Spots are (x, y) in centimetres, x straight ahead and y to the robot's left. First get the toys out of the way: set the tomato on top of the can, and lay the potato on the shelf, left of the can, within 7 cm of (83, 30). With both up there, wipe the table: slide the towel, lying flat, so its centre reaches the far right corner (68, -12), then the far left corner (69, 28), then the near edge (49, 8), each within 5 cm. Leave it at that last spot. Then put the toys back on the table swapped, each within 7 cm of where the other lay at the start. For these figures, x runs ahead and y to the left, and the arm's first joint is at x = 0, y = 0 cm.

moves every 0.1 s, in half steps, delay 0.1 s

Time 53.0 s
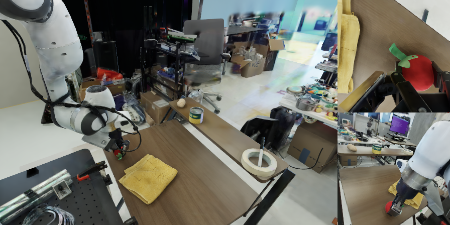C532 R443661416508599514410501544043e414501362

hold
hold
hold
hold
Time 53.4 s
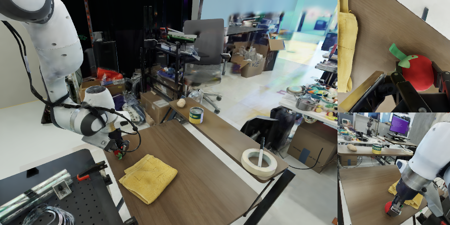C532 R443661416508599515410501544043e414502362

hold
R500498496500500500532
R500498496500500500532
R500498496500500500532
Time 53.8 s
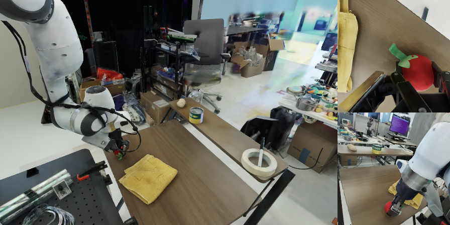C532 R444661416508599515410501544051e414502362

R498498498500500502523
R498498498500500502514
hold
hold
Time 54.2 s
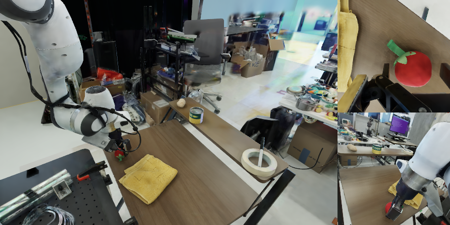C532 R444661416508599515410501544075e414502362

hold
hold
hold
hold
